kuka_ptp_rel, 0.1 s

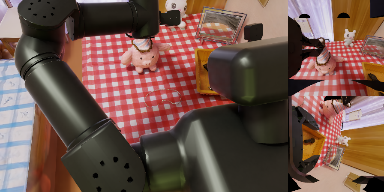R joints 3 -14 -10 -147 -32 82 -11, 484 -243 151, 82 10 -56, 14 -99 2, 108. L joints -112 29 -112 -107 46 64 -8, 610 75 206, 70 -5 -71, -71 6 -70, 8. Camera -88 208 807, 53 -10 -84, -19 -98 1

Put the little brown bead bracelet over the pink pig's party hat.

L: PTP_REL {A1 -0.13, A2 0.12, A3 0.12, A4 -0.16, A5 0.26, A6 0.11, A7 -0.09}
L: GRIP(17.2)
